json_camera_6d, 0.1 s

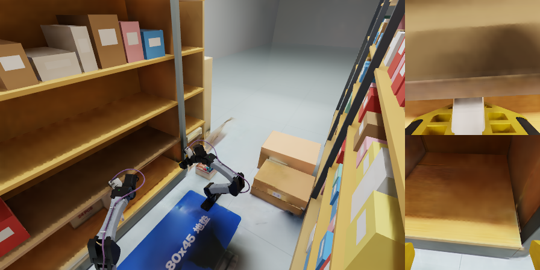R -142 186 1413, -81 13 57, 45 -47 75, 93. L -494 346 1091, -70 25 66, 57 -37 74, 11. Camera 1073, 0 -85 -53
{"right": {"position": [-0.142, 0.186, 1.413], "rotation": [-0.372, -0.870, -0.323, 0.453, -0.474, 0.755], "gripper": 0.093}, "left": {"position": [-0.494, 0.346, 1.091], "rotation": [-0.429, -0.895, -0.120, 0.565, -0.370, 0.737], "gripper": 0.011}}

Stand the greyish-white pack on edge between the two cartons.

{"right": {"position": [-0.142, 0.186, 1.413], "rotation": [-0.373, -0.870, -0.322, 0.453, -0.474, 0.755], "gripper": 0.093}, "left": {"position": [-0.496, 0.341, 1.105], "rotation": [-0.450, -0.881, -0.149, 0.573, -0.413, 0.708], "gripper": 0.000}}
